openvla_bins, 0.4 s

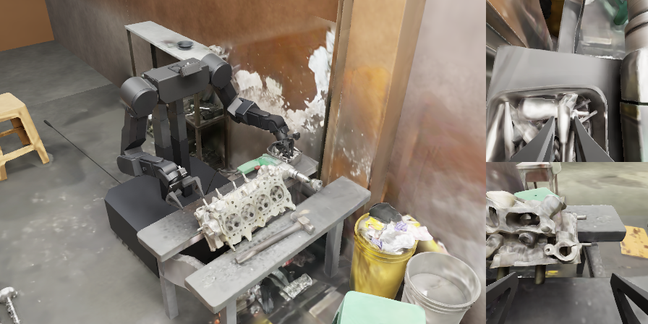R -200 154 1727, 62 70 -35, -75 39 -53, 99. L 225 -31 2122, 40 90 19, -66 43 -62, 19. Camera 1219, 0 -83 -56

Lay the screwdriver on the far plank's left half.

128 128 128 128 128 128 253 129 128 127 127 128 127 0
